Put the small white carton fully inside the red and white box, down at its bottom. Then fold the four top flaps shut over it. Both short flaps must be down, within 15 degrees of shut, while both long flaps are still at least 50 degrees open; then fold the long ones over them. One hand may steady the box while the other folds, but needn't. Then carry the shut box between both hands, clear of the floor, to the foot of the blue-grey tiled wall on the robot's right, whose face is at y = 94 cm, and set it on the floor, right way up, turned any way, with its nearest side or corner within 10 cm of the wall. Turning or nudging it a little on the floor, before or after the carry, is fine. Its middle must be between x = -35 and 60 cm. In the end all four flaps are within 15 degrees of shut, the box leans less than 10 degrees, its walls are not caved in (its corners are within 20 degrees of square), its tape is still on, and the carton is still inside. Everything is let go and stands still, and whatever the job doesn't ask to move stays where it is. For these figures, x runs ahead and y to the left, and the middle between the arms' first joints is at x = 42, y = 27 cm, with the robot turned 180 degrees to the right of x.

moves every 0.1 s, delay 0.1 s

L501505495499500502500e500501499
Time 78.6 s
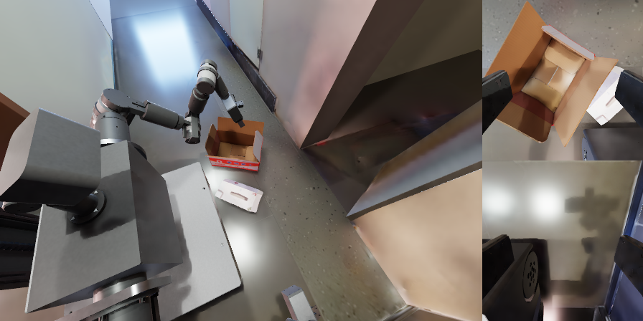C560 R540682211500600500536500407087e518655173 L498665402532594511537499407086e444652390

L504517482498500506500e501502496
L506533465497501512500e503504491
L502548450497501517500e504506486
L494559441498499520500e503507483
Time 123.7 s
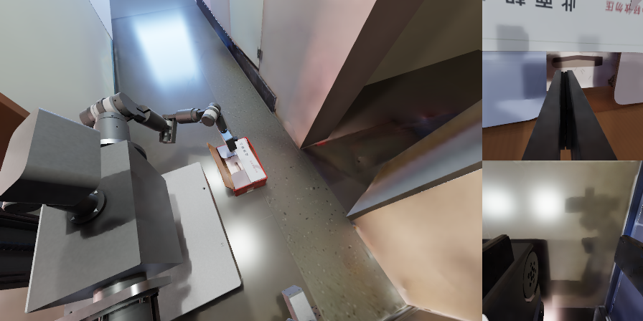C560 R540682211500600500536500407087e518655173 L485719389521596480539473412000e405669405

L474482496487501505500
L474482497487501505500
L474482497486501505500
L474482496486501505500
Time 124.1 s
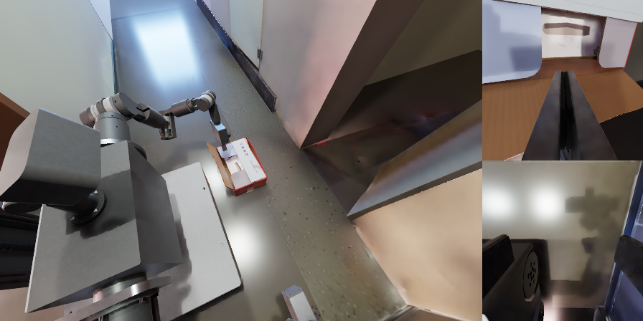C560 R540682211500600500536500407087e518655173 L475712388515592463540460417000e401667409

L475481496487501505500
L475481496487501505500
L486490498493501503500
L497498500
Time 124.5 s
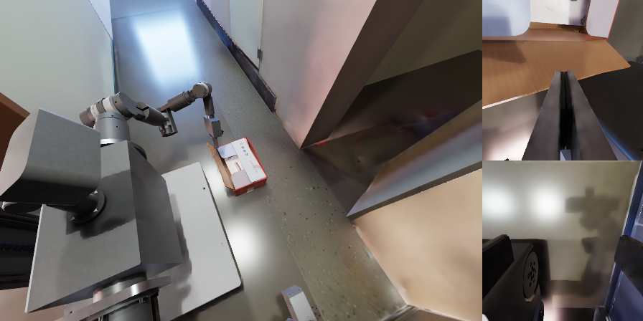C560 R540682211500600500536500407087e518655173 L464705386508584446542448426000e398665411

hold
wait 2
L494500499
L488500498
L486501499
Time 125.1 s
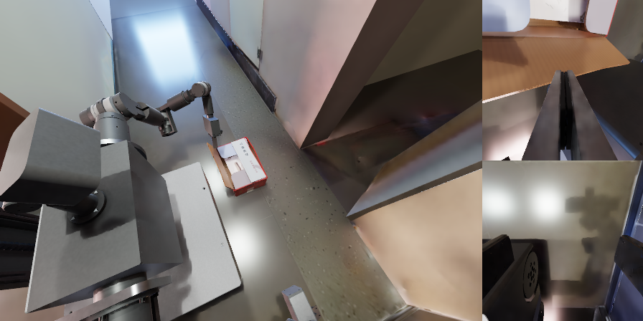C560 R540682211500600500536500407087e518655173 L463704386508584446541448426000e397665411

L486500499
L486500498
L486501498
L490501499
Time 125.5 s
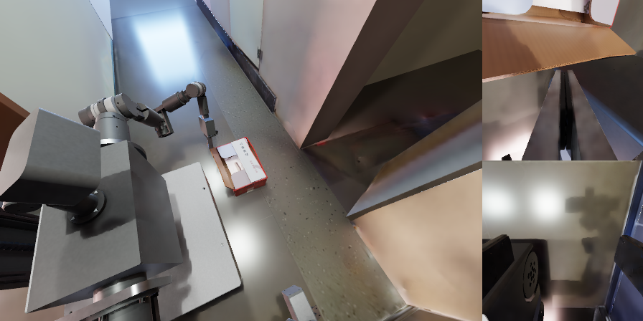C560 R540682211500600500536500407087e518655173 L456704385508584446541448426000e391666411

L489500499
L487500499
L486501499
L486501498e490506492
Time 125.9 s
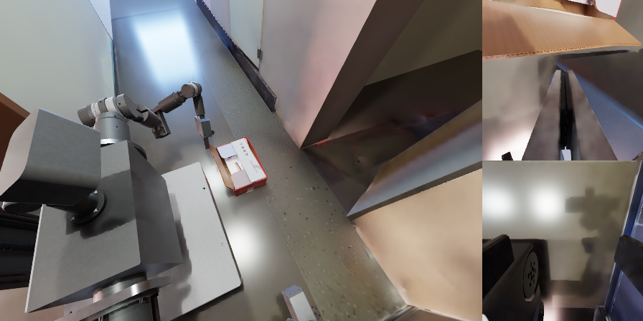C560 R540682211500600500536500407087e518655173 L452704385508584446542448426000e387667410

L486500498e491506492
L486500498
L490500499
L497506500
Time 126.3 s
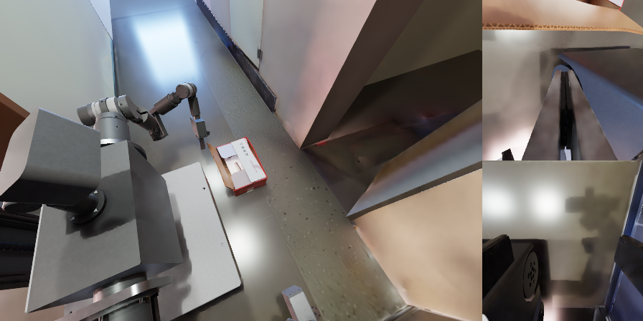C560 R540682211500600500536500407087e518655173 L446704384507584446542448426000e383668407

L502512501
L502514501
L502514501
L502514501
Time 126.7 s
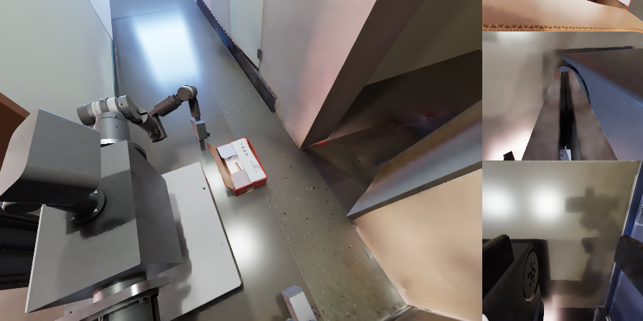C560 R540682211500600500536500407087e518655173 L446709385507584446542448425000e382670405

L502513501e502506492
L502513501e502506492
L502513500
L500514500
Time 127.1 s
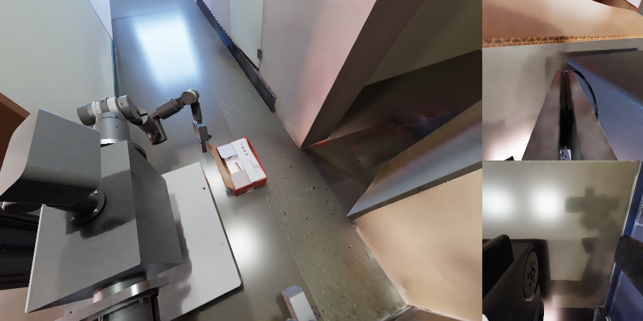C560 R540682211500600500536500407087e518655173 L447715385507584446542448425000e382672403

L499514500
L500514500
L500514500
L500513500
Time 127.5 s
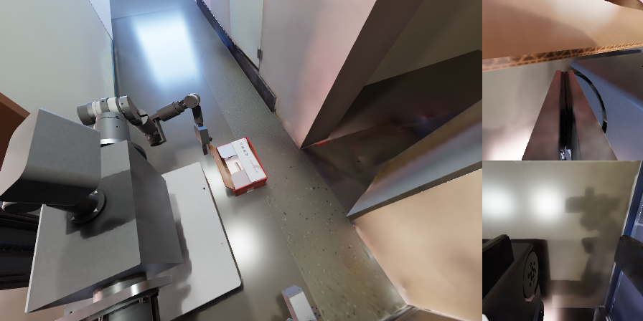C560 R540682211500600500536500407087e518655173 L447721385507584446542448425000e381673402

L500511500
L505502502
L509495504e512501500
L511494505e514501500
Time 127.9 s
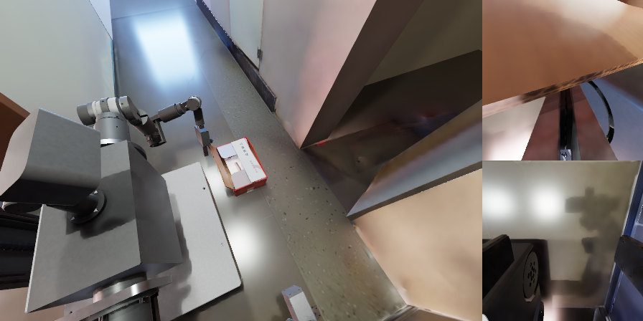C560 R540682211500600500536500407087e518655173 L449723386507584446542448425000e383673401

L512494505
L512493505
L510494504
L510495504
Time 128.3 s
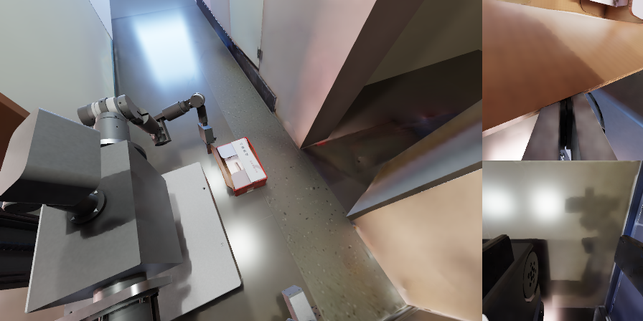C560 R540682211500600500536500407087e518655173 L453721388507584446542448426000e388672402

L511494505
L511493505
L511493505
L512494505
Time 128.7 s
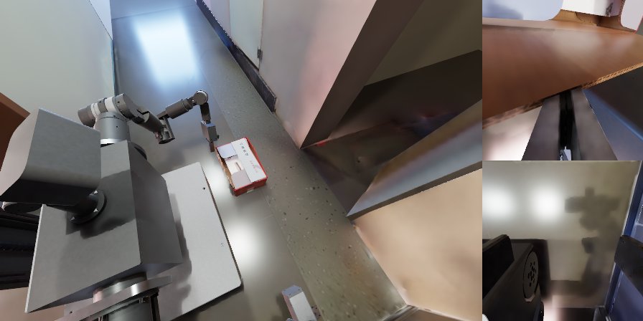C560 R540682211500600500536500407087e518655173 L458718390507584446542448426000e393671405

L510495504
L511498503
L513501504
L513501504
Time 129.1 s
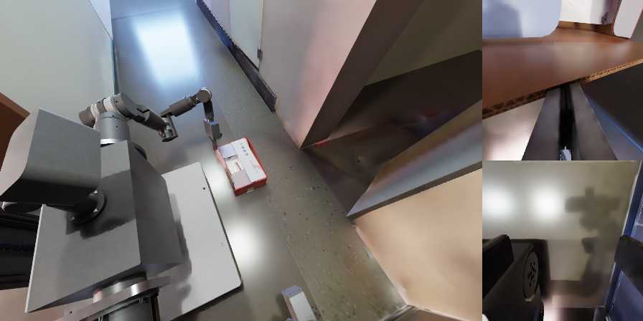C560 R540682211500600500536500407087e518655173 L462717391507584446542448426000e397669406

L513501504
L513501504
L509501502
L507504502
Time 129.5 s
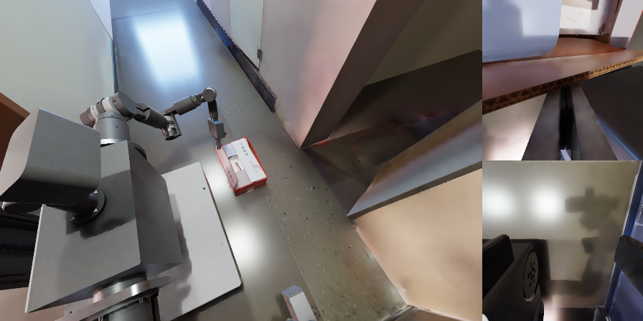C560 R540682211500600500536500407087e518655173 L467718393507584446542448426000e402667407

L509507504
L510508505
L510508504
L510508504
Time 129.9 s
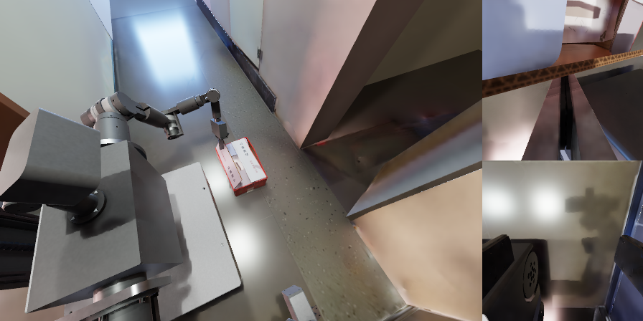C560 R540682211500600500536500407087e518655173 L471721395507584446542448426000e406666408

L507505502
L505507502
L506511503
L506512503
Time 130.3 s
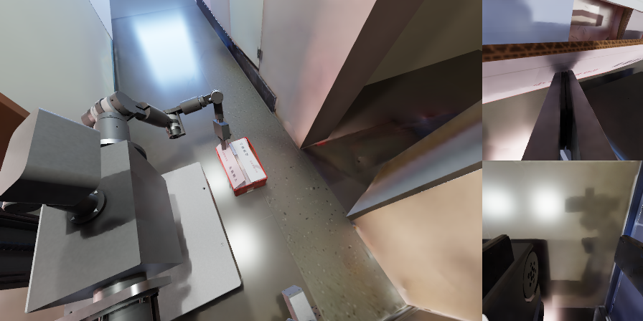C560 R540682211500600500536500407087e518655173 L474724396507584446542448426000e409665408

L506511502
L505510502
L504511502
L504512501
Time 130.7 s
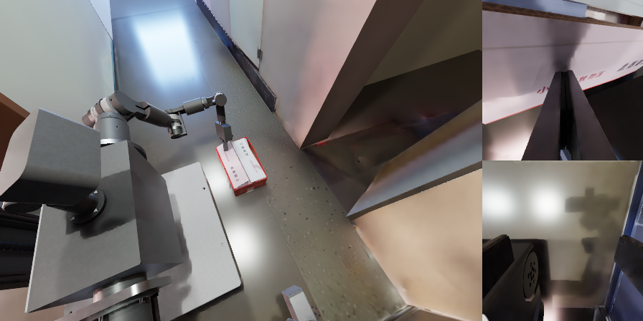C560 R540682211500600500536500407087e518655173 L476729397507584446542448426000e411664407

L503513501
L503513502
L502507501
L502495503500496501540
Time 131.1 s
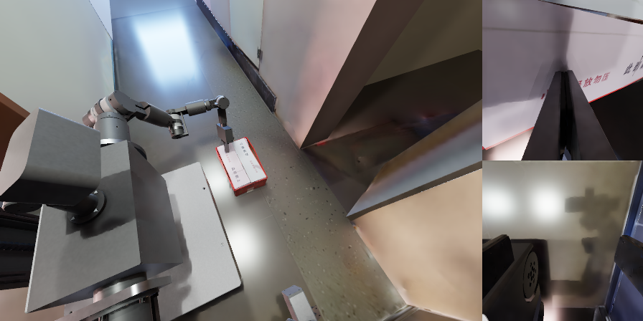C560 R540682211500600500536500407087e518655173 L478734397507584445542448426000e413664407

L502487506501492502540
L501485509501490502540
L501485511501489503540
L502484511502488503530
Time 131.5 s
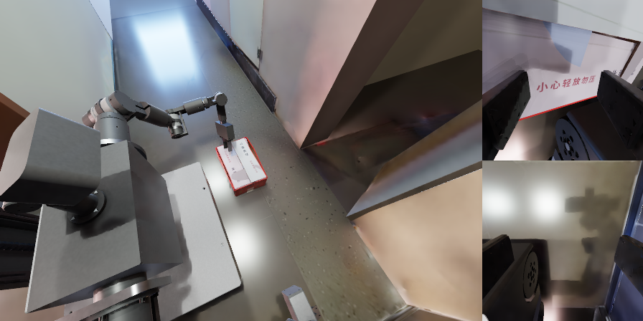C560 R540682211500600500536500407087e518655173 L479729400512584447552450431065e411664407

L502484511502488503510
L501486510501489503500
L501486510501489503500
L502485511502488503500
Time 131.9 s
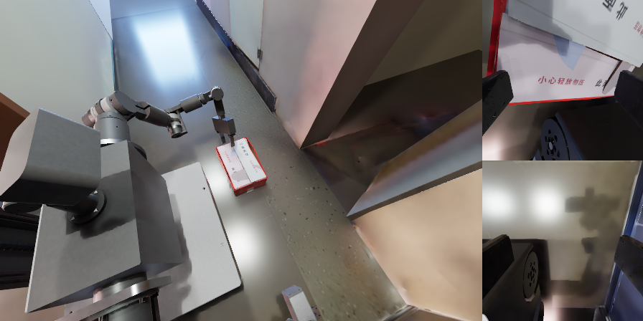C560 R540682211500600500536500407087e518655173 L480722405517586452566454441085e409664408

L502485511502488503500
L501492506501494502500
L500498502
hold
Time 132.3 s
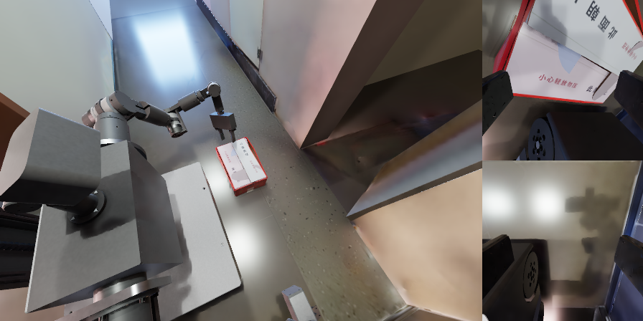C560 R540682211500600500536500407087e518655173 L481718408520587456575457450085e409664408

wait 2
R500501502e500500501
R500503508501501501500e500500502
R499506516502503501500e500500504
R498510524502504502500e500501506
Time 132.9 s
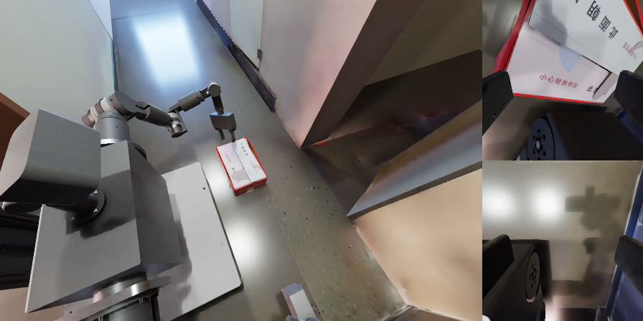C560 R541683213500600501535501406087e518655174 L480718408520587456575458450085e409664408

R497513531503505503500e500500509
R495516537504507503500e500501510
R493519543504508503500e500501512
R491522547504509504500e500501514
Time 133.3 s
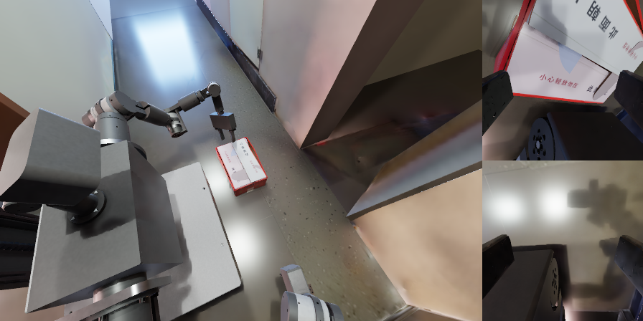C560 R539689228496600506525507403087e519655178 L480718408520587456575458450085e409664408

R489525550505511505500e499501516
R487528553505512505500e499501517
R485530555504513505500e499500519
R483531556504514505500e498500521
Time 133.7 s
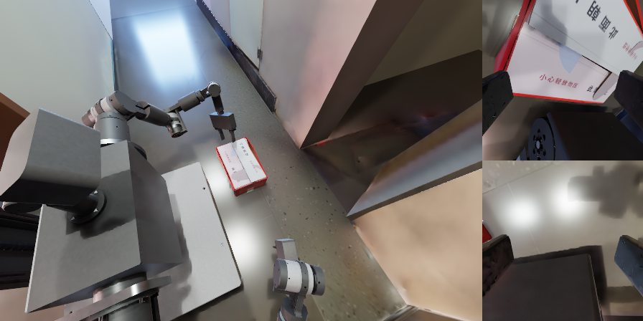C560 R534701251491599514506515401087e518656185 L480718408520587456575458450085e409664408

R481533555504515505500e497501521
R481535554504516506500e496501522
R481536552504517505500e495500523
R481536550504518504500e494500523
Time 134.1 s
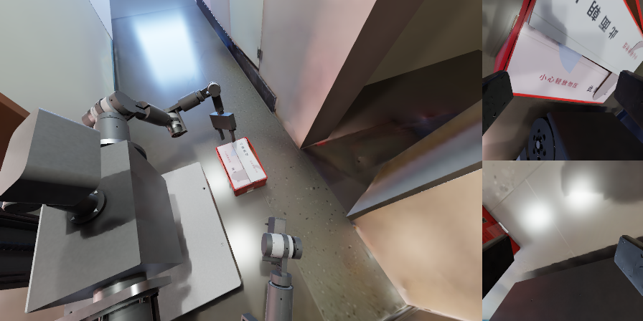C560 R526716275488596523480520404087e517656194 L480718408520587456575458450085e409664408

R483536548504518504500e493500523
R485534545504518504500e492500524
R487532543505517503500e491500523
R489530541506517502500e491500521
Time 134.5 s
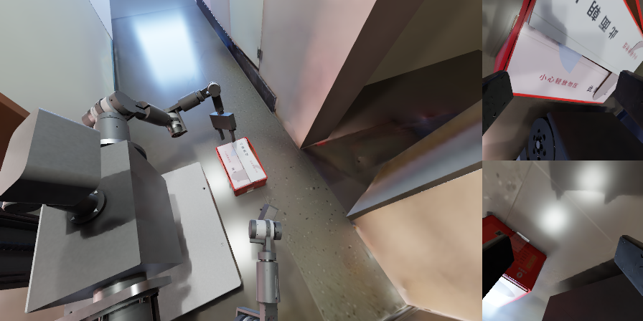C560 R520731295490594533452524416087e513656204 L480718408520587456575458450085e409664408

R491527538507516502500e490500521
R494524536507515502500e490499520
R496520534508514502500e489499520
R498514532509513502500e489500518
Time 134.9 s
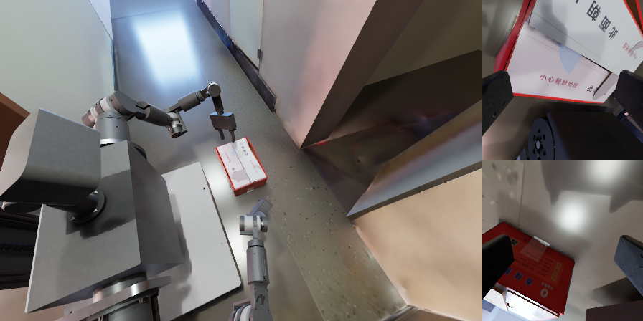C560 R516743312497590544432530434088e509655213 L480718408520587456575458450085e409664408

R500510530509512501500e489499517
R500507529509510501500e489499516
R500503527509508501500e489499515
R500499525509507501500e490499513
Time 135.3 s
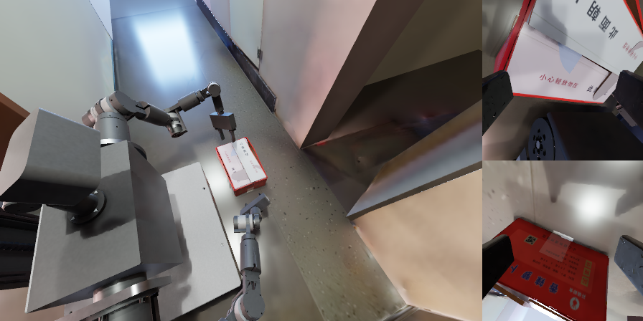C560 R517747325504583556420536452088e504655220 L480718408520587456575458450085e409664408

R499497522508505501500e491499511
R499496519507504501500e492499510
R499495516507503501500e493499508
R499495513506502501500e495500506
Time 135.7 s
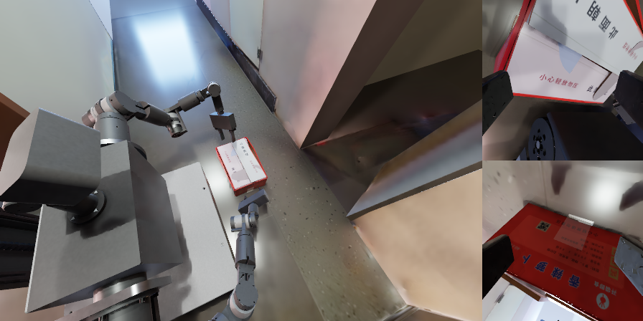C560 R516746334507575565416540463088e501655225 L480718408520587456575458450085e409664408

R500496509504501501500e495499505
R500498505e497499503
R500499502e498500502
hold
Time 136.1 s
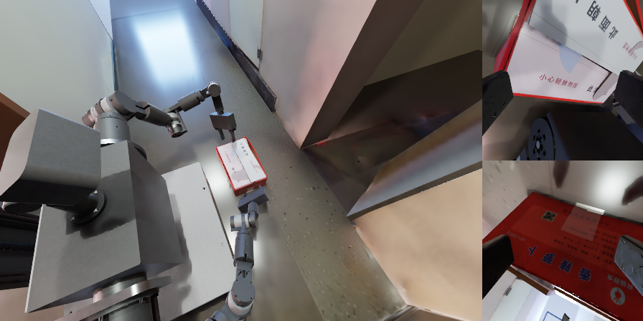C560 R516744337507572569415541466088e499655227 L480718408520587456575458450085e409664409

hold
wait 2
L500501500500499500500e499500501
L501504503500495501500e497499503
L503507506500491503500e495497506
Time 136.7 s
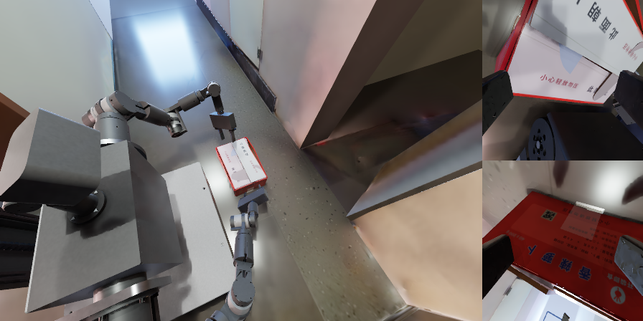C560 R516744337507572569415541466088e499655227 L481718409520588456576458451085e408664409

L504510509500487505500e493494509
L504513511500484505500e490493511
L504516512500481506500e488492513
L502518513500479507500e488491513
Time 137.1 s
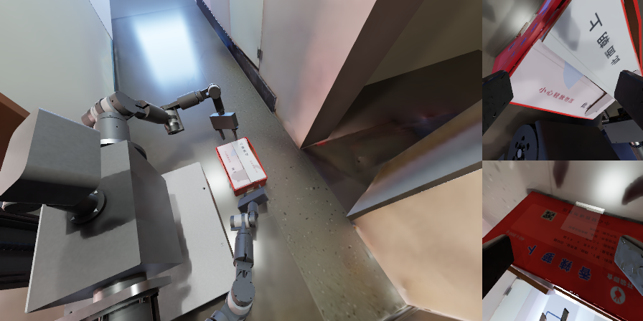C560 R516744337507572569415541466088e499655227 L483722413523589461588464469085e405661413

L500519514500478506500e487490513
L498520514499477506500e486489513
L496520515499478506500e488488513
L495519515499479506500e489488512
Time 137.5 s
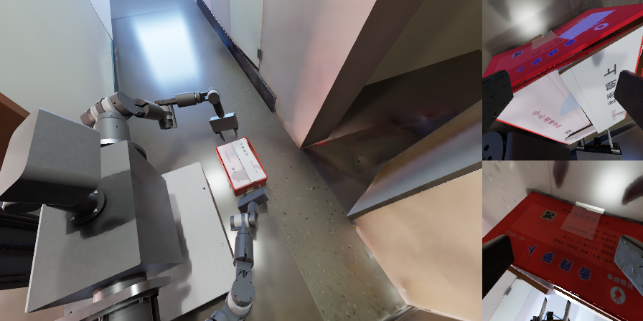C560 R516744337507572569415541466088e499655227 L483731419526591468596473502085e400657419

L493518514499479505500e490489510
L492516512499482504500e490491509
L492514510499485503500e493492507
L494510508499489502500e495494505
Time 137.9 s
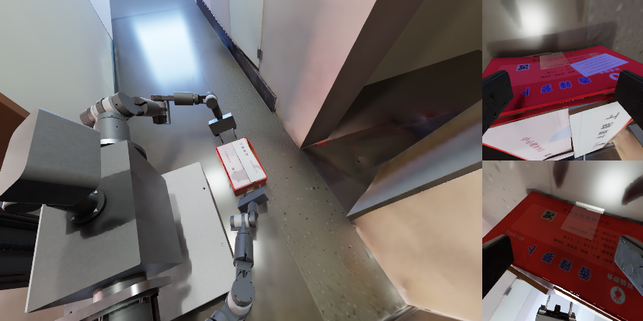C560 R516744337507572569415541466088e499655227 L480738425528592474593480531085e396653423

L496506505499494502500e498496503
L499502501e500499501
hold
hold
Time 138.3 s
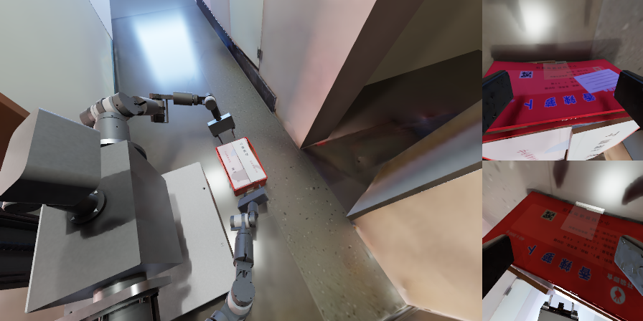C560 R516744337507572569415541466088e499655227 L478741426528593476591483539085e395651424

hold
hold
R499501501500501500469 L502504496
R498500503500501500469 L503509492
R498500502500500500489 L503507493
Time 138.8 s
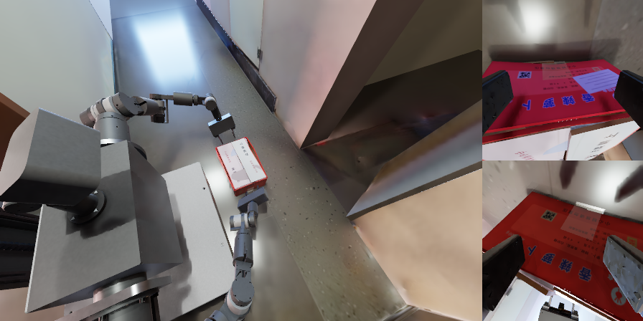C560 R516744338508572569415541467064e499655227 L479741425528593476590482539085e395652424

R499500501500500500468 L503505493
R500500502500500500469 L504506491
R500500502500500500461 L505503489
R499499502500500500467 L505501489499501499500
